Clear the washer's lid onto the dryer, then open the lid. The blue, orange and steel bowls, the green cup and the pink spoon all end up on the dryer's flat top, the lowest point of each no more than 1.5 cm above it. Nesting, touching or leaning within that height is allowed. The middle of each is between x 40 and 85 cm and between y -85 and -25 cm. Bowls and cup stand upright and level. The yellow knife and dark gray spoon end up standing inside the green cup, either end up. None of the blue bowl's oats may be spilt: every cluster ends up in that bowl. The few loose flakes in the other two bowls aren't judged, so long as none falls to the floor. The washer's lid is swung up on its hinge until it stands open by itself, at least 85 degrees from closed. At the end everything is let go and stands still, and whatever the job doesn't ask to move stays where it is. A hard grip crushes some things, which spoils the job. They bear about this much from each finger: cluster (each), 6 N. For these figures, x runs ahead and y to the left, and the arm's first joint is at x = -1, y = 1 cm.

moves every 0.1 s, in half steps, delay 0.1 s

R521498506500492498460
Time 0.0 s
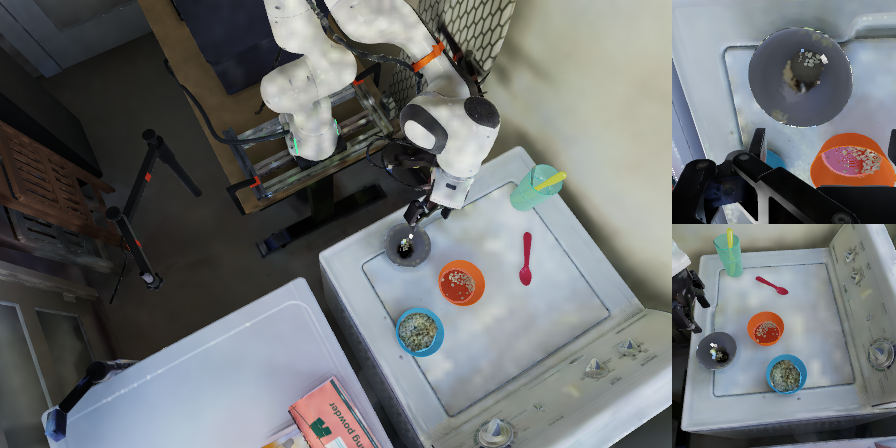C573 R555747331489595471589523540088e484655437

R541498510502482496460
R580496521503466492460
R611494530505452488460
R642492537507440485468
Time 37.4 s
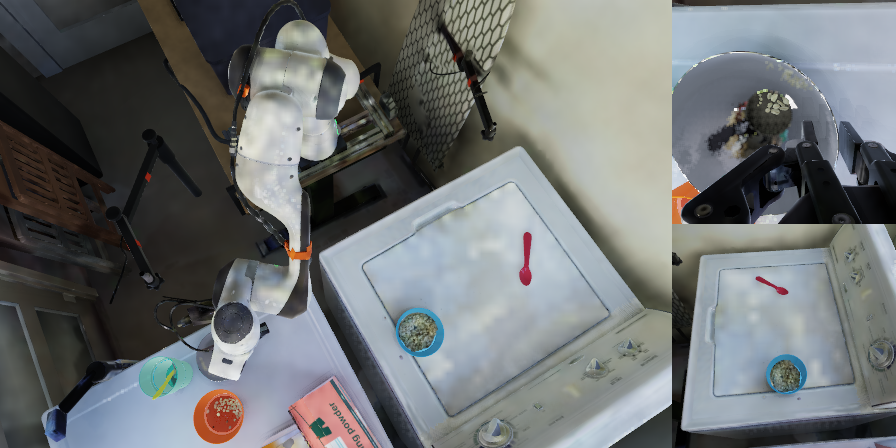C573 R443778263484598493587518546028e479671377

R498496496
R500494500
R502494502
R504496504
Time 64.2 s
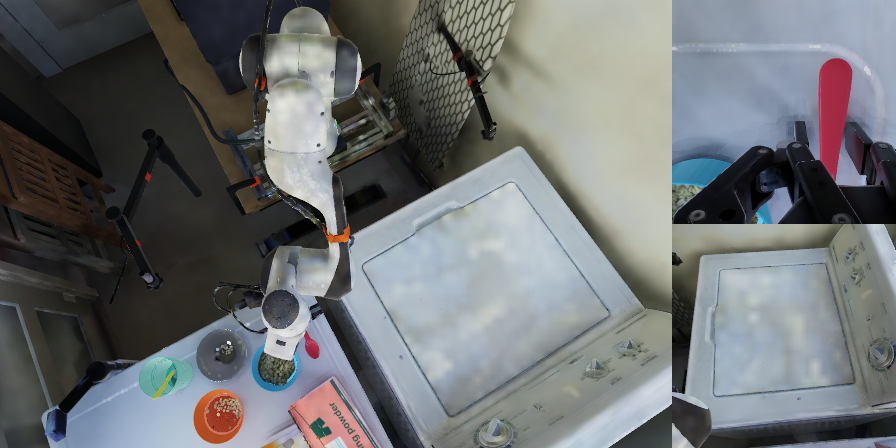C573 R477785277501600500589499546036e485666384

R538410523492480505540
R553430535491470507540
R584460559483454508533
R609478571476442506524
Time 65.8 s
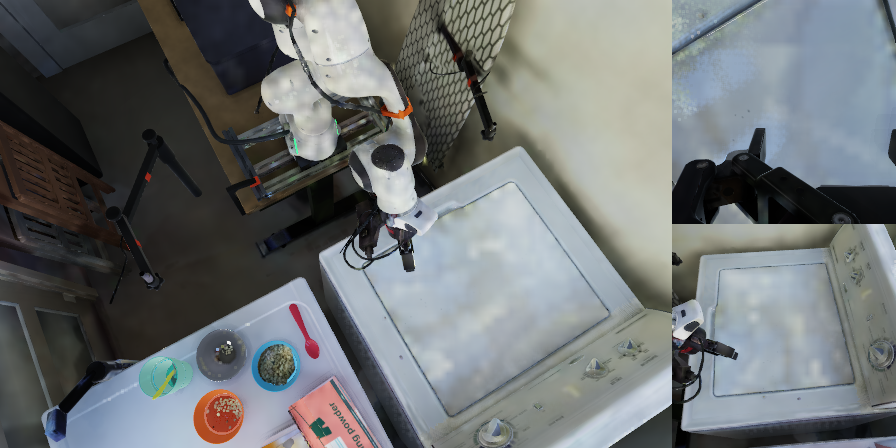C573 R550774318525587459495544590089e485655422

R616482608463440493500
R606484609465446493500
R584488587473456492500
R570494566477466494500
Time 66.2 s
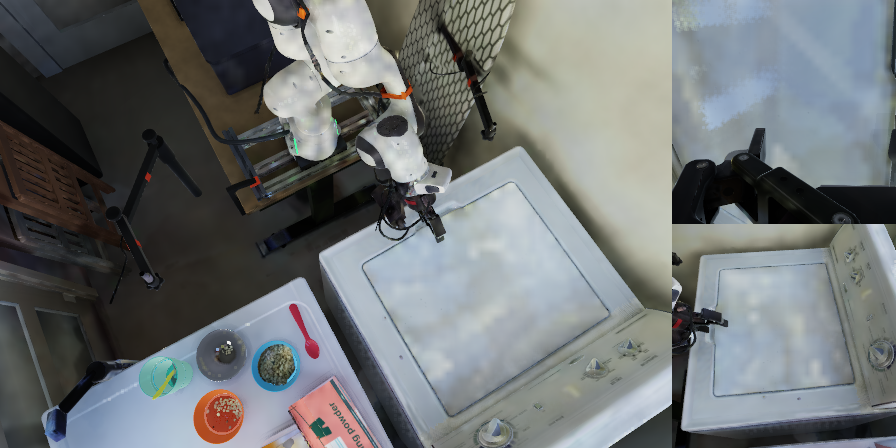C573 R567775336541579454472559576089e486655424

R551506534484476495500
R541520512490484495500
R530528493494492497500
R524530482496496498500
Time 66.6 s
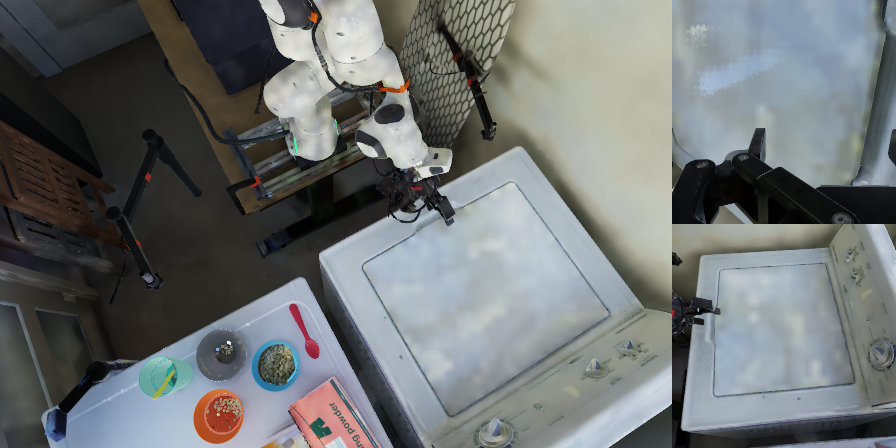C573 R572776344548575454465564568089e489655423

R524520480
R526508482
R528496481
R528490481
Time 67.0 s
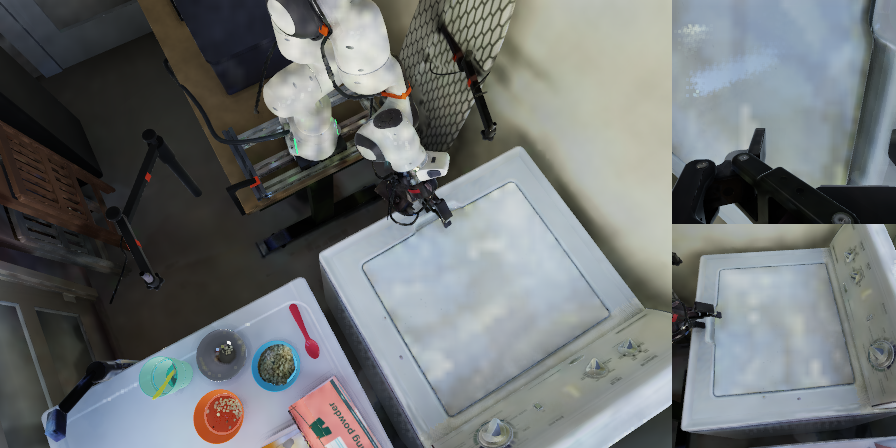C573 R572781344548575454463564567089e493655418

R528488481
R526488482
R523492484
R515496489
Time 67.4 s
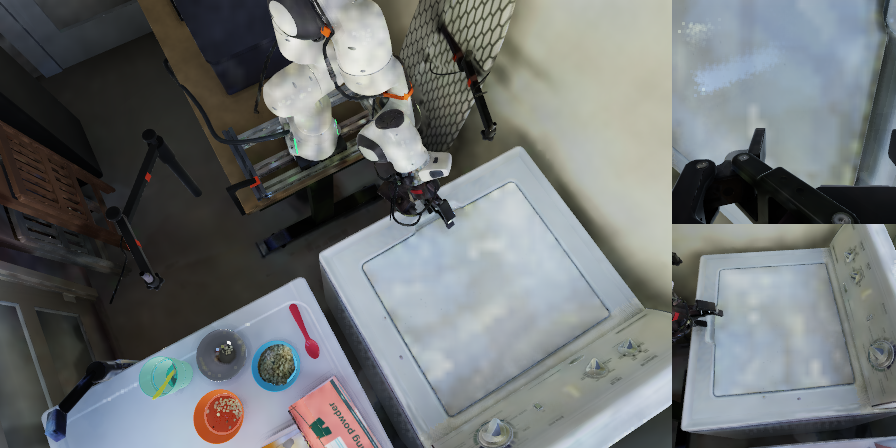C573 R574780343549574454464565567089e494655417

R507500493
hold
hold
hold
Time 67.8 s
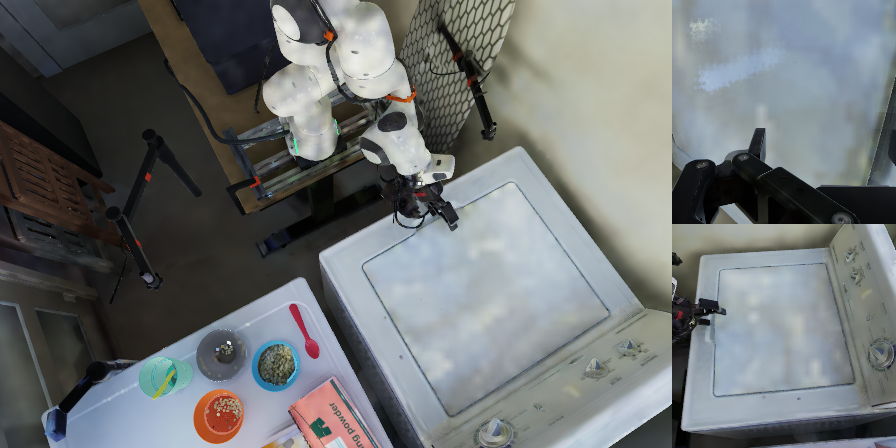C573 R575780342549574454464566566089e495656416

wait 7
R502512498
R505528493
R509536489
R513544483
R514540479
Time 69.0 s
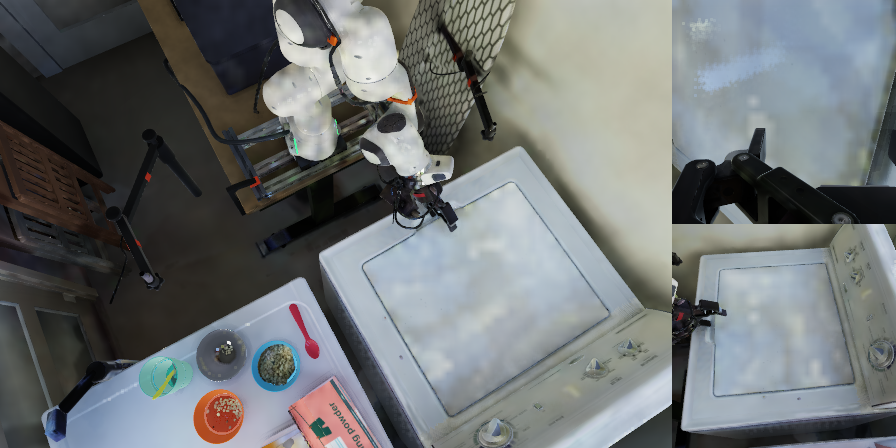C573 R576781341549573453464566566089e497656413

R516536476
R512534481
R511530483
R509524485
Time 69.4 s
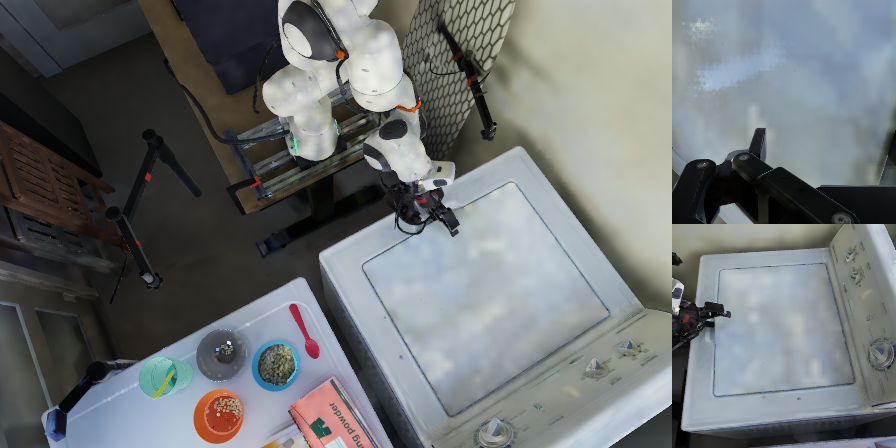C573 R577784339550573453464567566088e500658408

R509520485500502502500
R507516487
R509512487
R513506489
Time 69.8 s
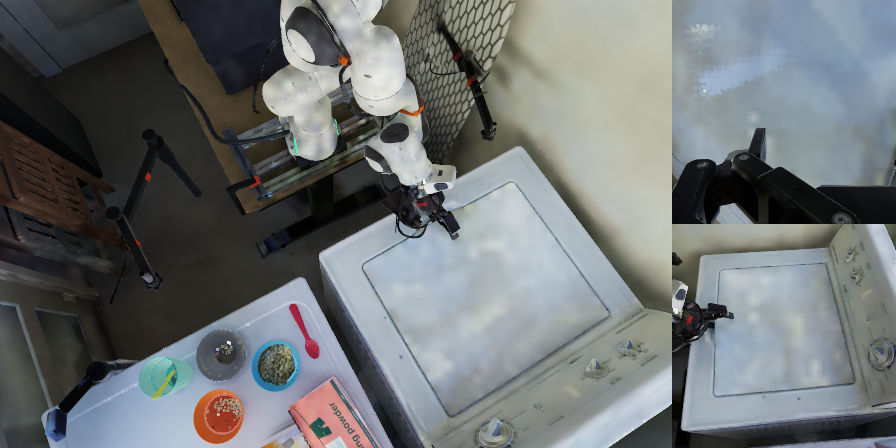C573 R577785337549573452464567566088e502659406

R515502485
R518498480
R522492474
R523484470
R527476463500500502500
R529468461498500500500
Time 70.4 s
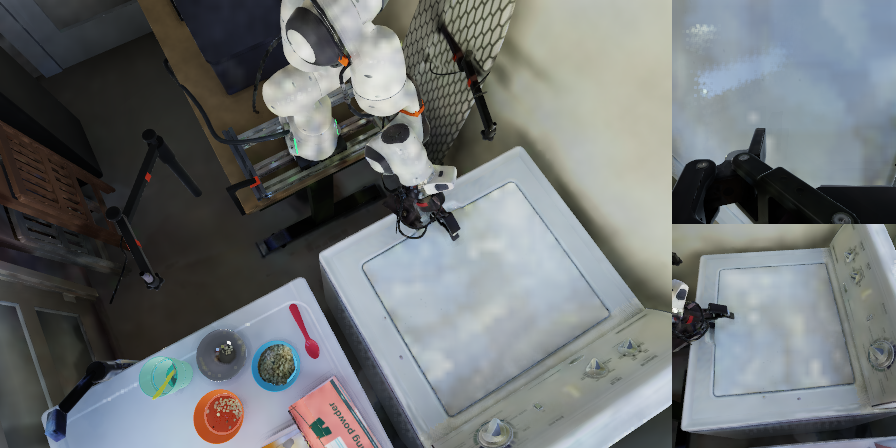C573 R578785336548573452464566566089e502659406

R528460459494500497500
R528454459491500493500
R529448461489500491500
R527432463487500489500
R527418463483500487500
R527398465480498484500
R525378466476498482500
